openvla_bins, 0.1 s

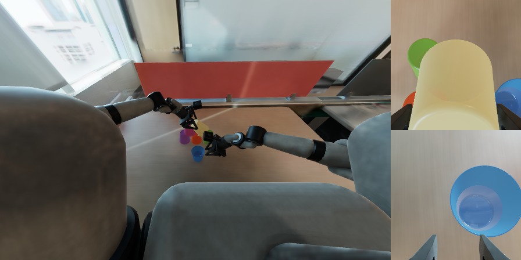R 63 114 576, -66 49 57, 5 -73 68, 31. L 3 -32 611, 66 52 55, 1 72 -69, 60. Base. Camera 628, 0 -69 -72

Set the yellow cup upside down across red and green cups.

124 129 128 128 137 118 90 132 123 130 128 117 137 157 128 128 128
